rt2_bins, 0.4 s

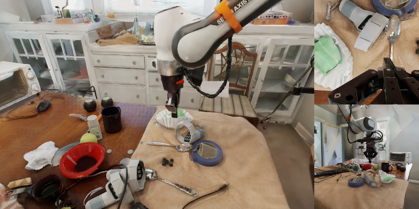R 610 43 146, -8 -6 -100, -23 97 -4, 0. Camera 384 532 507, 45 -73 -51, -85 -52 -1

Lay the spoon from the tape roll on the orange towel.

0 131 141 111 133 119 133 173
